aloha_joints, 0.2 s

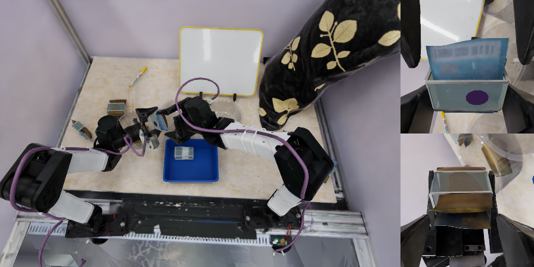R joints 44 92 57 4 -4 102, 310 57 175, 56 64 -53, -54 -21 -82, 84. L joints -20 90 25 56 41 62, 345 88 147, 48 -87 -11, -53 -19 -83, 74. Camera -123 -47 864, 49 -2 -87, -5 -100 0
[-0.343, 1.564, 0.442, 0.978, 0.711, 1.090, 0.85, 0.770, 1.611, 0.987, 0.071, -0.065, 1.785, 0.96]

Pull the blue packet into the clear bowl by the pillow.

[-0.343, 1.564, 0.442, 0.978, 0.711, 1.090, 0.38, 0.770, 1.611, 0.987, 0.071, -0.065, 1.785, 0.70]
